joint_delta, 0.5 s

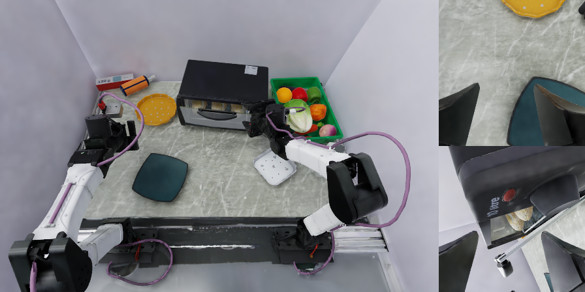R joints 21 90 49 17 5 91, 433 -119 178, 88 24 -40, -38 -13 -92, 81. L joints 3 60 44 -20 -1 0, 318 324 171, 80 5 -60, 6 -100 0, 71. Camera -120 11 855, 51 -3 -86, -2 -100 2

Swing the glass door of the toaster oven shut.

R491488543489501509501 L500500500503500500501
